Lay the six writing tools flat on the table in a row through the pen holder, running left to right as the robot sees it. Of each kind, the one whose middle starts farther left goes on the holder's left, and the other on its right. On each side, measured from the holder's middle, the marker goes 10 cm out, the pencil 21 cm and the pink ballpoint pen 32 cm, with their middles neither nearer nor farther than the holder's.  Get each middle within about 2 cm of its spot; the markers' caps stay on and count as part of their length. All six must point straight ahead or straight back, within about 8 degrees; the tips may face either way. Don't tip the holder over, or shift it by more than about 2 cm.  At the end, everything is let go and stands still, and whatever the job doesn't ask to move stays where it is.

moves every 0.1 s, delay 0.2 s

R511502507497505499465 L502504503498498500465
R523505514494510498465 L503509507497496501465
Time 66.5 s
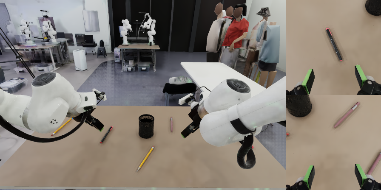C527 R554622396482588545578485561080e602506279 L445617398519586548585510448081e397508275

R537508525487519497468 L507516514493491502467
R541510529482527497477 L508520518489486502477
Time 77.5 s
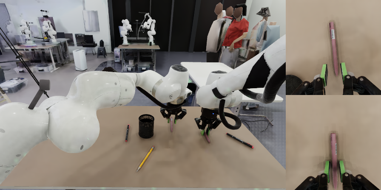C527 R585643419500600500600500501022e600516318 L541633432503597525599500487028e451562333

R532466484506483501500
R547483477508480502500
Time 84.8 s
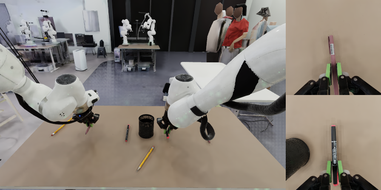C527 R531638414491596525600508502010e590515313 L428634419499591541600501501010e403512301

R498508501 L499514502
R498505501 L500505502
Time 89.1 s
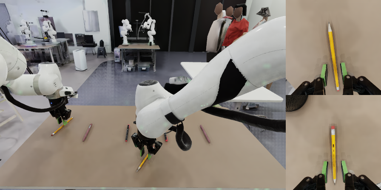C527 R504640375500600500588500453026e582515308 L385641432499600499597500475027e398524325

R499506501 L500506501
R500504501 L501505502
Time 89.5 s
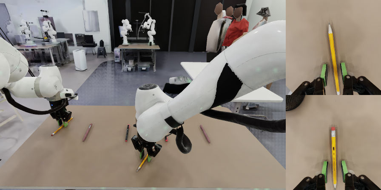C527 R504643375500600500588500453026e581516310 L385643432499600499597501475027e398525326

R500501502500500500476 L500502501500500499475
R500501501500500500485 L501502500500500500484
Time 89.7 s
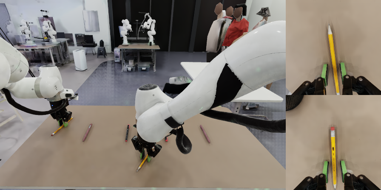C527 R504644375500600500588500453019e581516310 L385644433500600500597500475020e398525326

R500501500500500500493 L502502500500500500493
R500501500500500500493 L501502500500500500493
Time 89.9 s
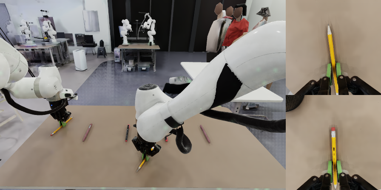C527 R504644375500600500588500453006e581516310 L384643433500600500597500475007e398525326

R500494500500500500493 L500495500500500500493
R500486500 L500487500
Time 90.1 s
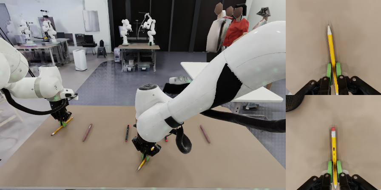C527 R504644375500600500588500453006e581516310 L385643433500600500597500475007e398525326

R500474500 L500475500
R500468499 L499466500
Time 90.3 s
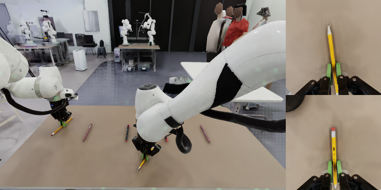C527 R504643375500600500588500453006e581515309 L385643433500600500597500475007e398525326

R500480498 L498478499
R500495498 L498493499
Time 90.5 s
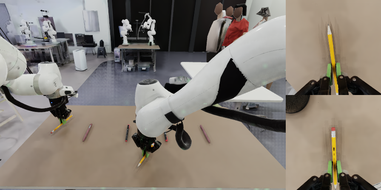C527 R504637376500600500588500452006e582514307 L385638433500600500597500475007e398523324

R500503500 L499502500
L499499502
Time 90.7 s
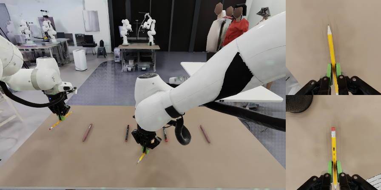C527 R504634375500600500588500452006e583513305 L385634433500600500597500475007e398522322

R500498501 L499497501
L498497501
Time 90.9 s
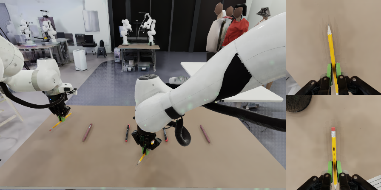C527 R504634375500600500588500452006e583513305 L385635433500600500597500475007e398522323

L499498500
hold
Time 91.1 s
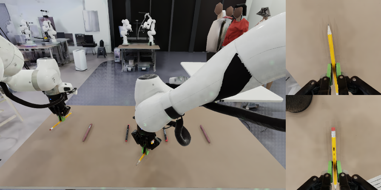C527 R504634375500600500588500453006e583513305 L385634433500600500597500475007e398522323

hold
hold
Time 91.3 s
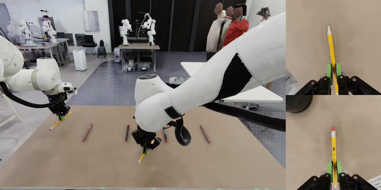C527 R504634375500600500588500453006e583513305 L385634433500600500597500475007e398522323

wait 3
R512498508500498500493 L514497496
R523496517500497500493 L527495493500498500493
R538493529500494500493 L546493488500496500493
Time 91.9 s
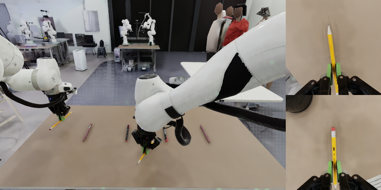C527 R504634376500600500588500453006e584513305 L386634433500600500597500475007e398522322

R543492533500490500493 L553492486500495500493
R546492535500488500493 L557493485500494500493
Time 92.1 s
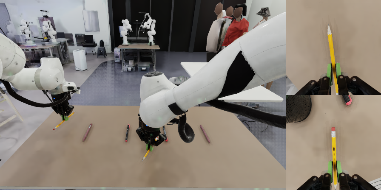C527 R510633381500600500590500456006e585513305 L393633431500600500597500477007e400521320

R545494535500487500493 L555494485500493500493
R544497535499487500493 L554497485500492500493
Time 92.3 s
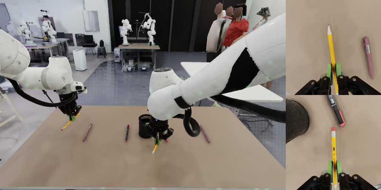C527 R520631388500600500593500464006e587512305 L405631429500600500598500481007e402519318

R545499536499487500493 L555499486500492500493
R545503537499486500493 L556502486500493501493
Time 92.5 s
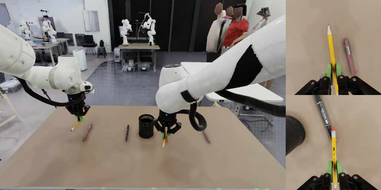C527 R530630396500600500596500473006e589512306 L417630426500600500599500486007e405518315

R544505536500487501493 L555505487500494501493
R541513534500489500493 L551513488500494500493
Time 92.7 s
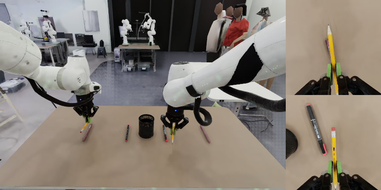C527 R540629404500600500599500483006e591513309 L429629423500600500600500492007e408518314

R538520533500490500493 L548521490501494500493
R522527522500493500493 L530526495501496500493
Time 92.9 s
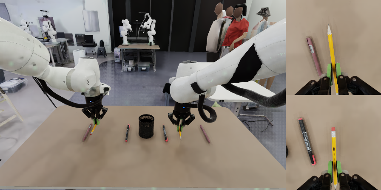C527 R549631411500600500600500492006e593514313 L441631420500600499600500496007e410518314

R510527512501497500493 L514526498
R500518502 L500518502
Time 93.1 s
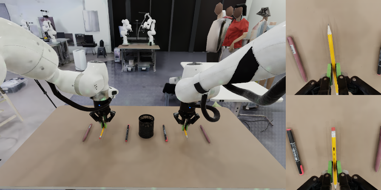C527 R556635417500600499600500499006e594516317 L451635418500600500600500500007e413519316

R500511501 L499512502
R501507501 L502506501
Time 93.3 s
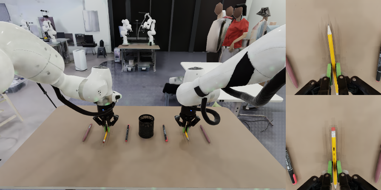C527 R557640419500600499600500501006e594518320 L452640418499600500600501501007e415521317

R501506502 L501505500
R500504501 L501503500
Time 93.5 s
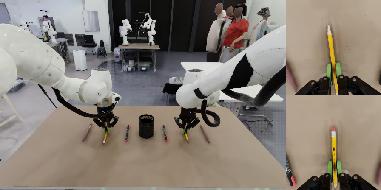C527 R557642419500600500600500501006e594518321 L452642418499600500600501501007e415521318

R500502501 L501502501
hold
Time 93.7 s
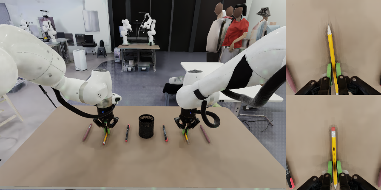C527 R558643419500600500600500501006e594519322 L452643418499600500600501501007e415522319

hold
hold
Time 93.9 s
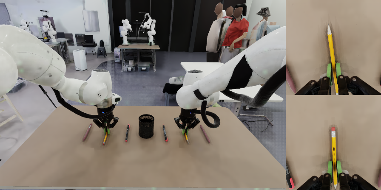C527 R558643419500600500600500501006e594519322 L452643418499600500600501501007e415522319

hold
hold
hold
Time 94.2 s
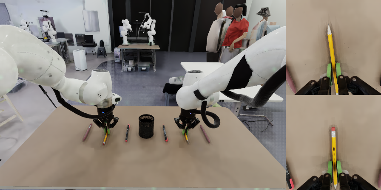C527 R558643419500600500600500501006e593519322 L452643418499600500600501501007e415522319

hold
hold
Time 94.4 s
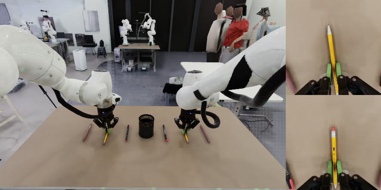C527 R558643419500600500600500501006e593519322 L452643418500600500600500501007e415522319

R500499501500500500520 L500500500500500500520
R500498501500500500520 L500499500500500500520
R500486500500499500520 L500486500500500500520
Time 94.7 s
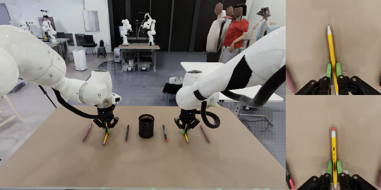C527 R558643419500600500600500501006e593519322 L452643418500600500600500501007e415522319

R501474499499499500511 L499474499500500500511
R505460495 L495460495
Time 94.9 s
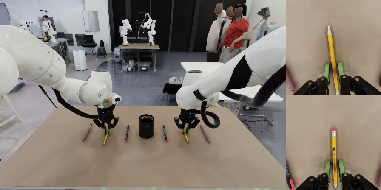C527 R557643419500600501600500501019e593519321 L452643418500600500600500501020e415521318

R507457492 L491458492
R509469491 L489470493
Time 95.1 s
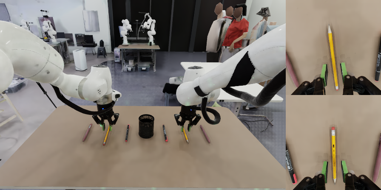C527 R558636419501600500600499501026e594517319 L452636418500600501600500501027e414520316

R508482492 L490482493
R504495495 L494496496
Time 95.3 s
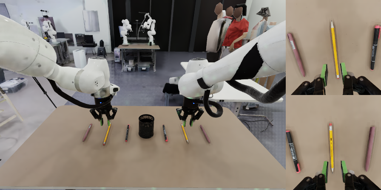C527 R560627418501600500600499501026e595515314 L451627417500600500600500501027e412517312

R501499498 L498498498
R499499498 L499499499
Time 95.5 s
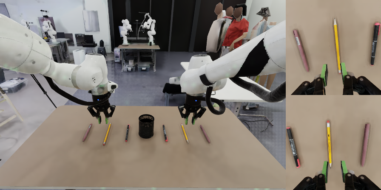C527 R561625417501600500600499501026e595513312 L449625416500600500600500501027e411516310

R500499498
R500499498
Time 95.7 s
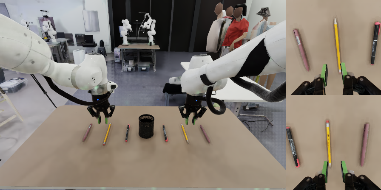C527 R561625417501600500600499501026e595513312 L449625416500600500600500501027e411516310

R500499498
hold
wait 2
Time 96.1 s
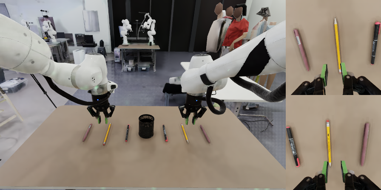C527 R561625417500600500600500501026e595513311 L449625416500600500600500501027e411516310

hold
hold
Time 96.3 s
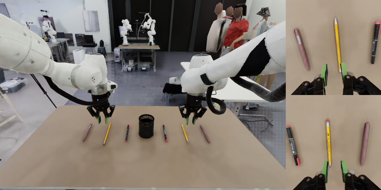C527 R561625417500600500600500502026e595513311 L449624416500600500600500501027e411516310

hold
hold
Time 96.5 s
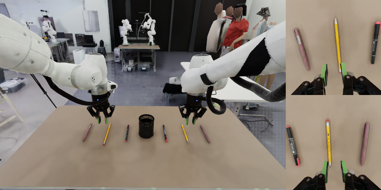C527 R561625417500600500600500502026e596513311 L449624415500600500600500501027e411516310

hold
hold
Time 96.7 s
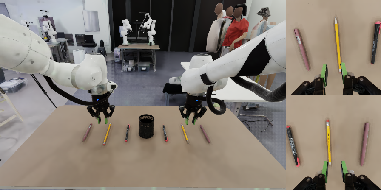C527 R561624417500600500600500502026e596513311 L449624415500600500600500501027e411516309

hold
hold
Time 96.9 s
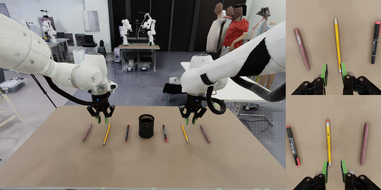C527 R561624417500600500600500502026e596513311 L449624415500600500600500501027e411516309

hold
hold
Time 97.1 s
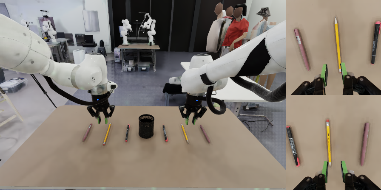C527 R561624417500600500600500502026e596513311 L449624415500600500600500501027e411516309

hold
hold
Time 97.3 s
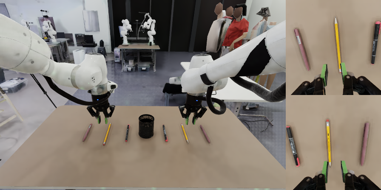C527 R561624417500600500600500502026e596513311 L449624415500600500600500501027e411516309

done
